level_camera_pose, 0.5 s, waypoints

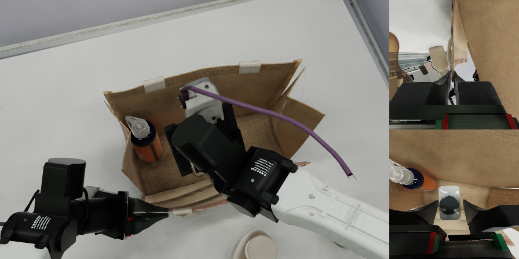R 7 676 219, -27 69 67, 92 -2 39, 71. L -70 687 86, 70 68 19, 4 -30 95, 4. Camera 818, -1 94 34, 100 1 0
R502669305473569567592498539071 L482672271570568519504470595004

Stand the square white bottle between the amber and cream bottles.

R501671306471567568592499539067 L481678273565573519502474596001
